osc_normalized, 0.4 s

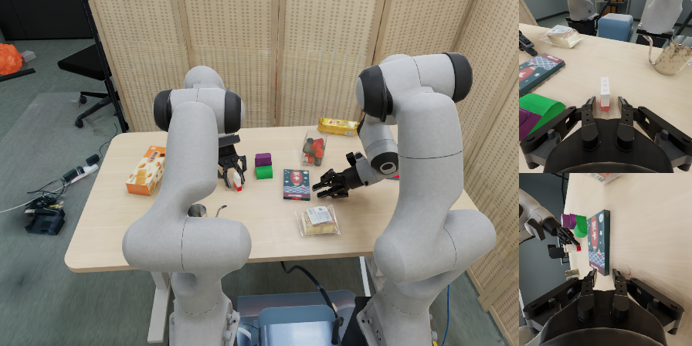R 454 -112 36, 5 83 -55, -3 -55 -83, 33. L 515 195 21, -70 -31 -65, -42 91 2, 45. Camera -421 106 927, 74 0 -68, 0 -100 0

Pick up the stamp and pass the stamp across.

[0.003, 0.000, 0.004, 0.000, 0.000, 0.000, 0.23, -0.003, -0.002, -0.001, 0.000, 0.000, 0.000, -0.05]
